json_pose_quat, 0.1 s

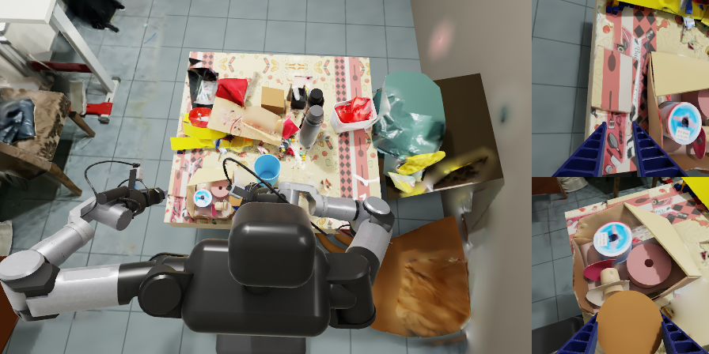R 284 92 117, 20 67 -72, 95 -30 0, 59. L 306 372 111, 51 -24 -82, 5 -95 31, 29. Camera 13 -11 1206, 31 0 -95, 3 -100 1
{"right": {"position": [0.284, 0.092, 0.117], "rotation": [0.224, -0.747, -0.549, -0.302], "gripper": 0.059}, "left": {"position": [0.306, 0.372, 0.111], "rotation": [0.144, 0.953, 0.063, 0.258], "gripper": 0.029}}

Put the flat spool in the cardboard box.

{"right": {"position": [0.289, 0.125, 0.118], "rotation": [0.224, -0.744, -0.553, -0.300], "gripper": 0.047}, "left": {"rotation": [0.144, 0.953, 0.062, 0.259], "gripper": 0.028}}
